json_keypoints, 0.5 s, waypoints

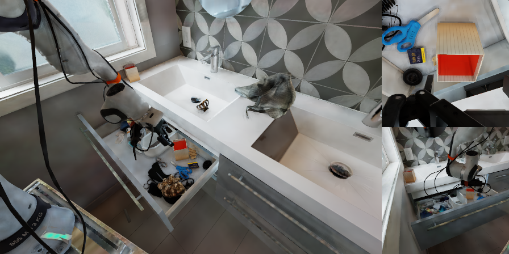R 503 -141 -125, 27 -35 -89, 79 61 0, 87. Camera 100 -485 447, 62 36 -69, 45 -89 -6
{"arm": {"points": [470.0, -98.4, -18.1, 460.3, -173.6, -125.4, 545.0, -108.1, -125.5]}}

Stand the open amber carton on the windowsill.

{"arm": {"points": [482.6, -124.6, -86.4, 473.4, -201.6, -192.6, 558.1, -136.0, -193.4]}}
